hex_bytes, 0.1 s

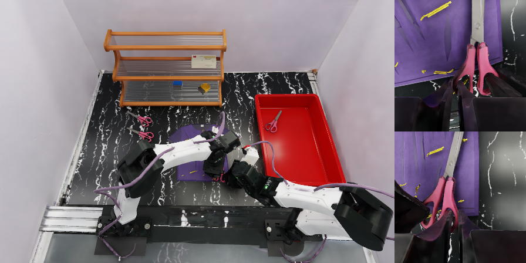R 113 908 335, -35 65 67, 89 46 2, 9. L 60 904 341, 10 98 16, 97 -6 -22, 7. Camera 947, -1 86 51, 100 1 0

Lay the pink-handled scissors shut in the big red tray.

800803804800800800FFF7FA8037FF800800800FFF
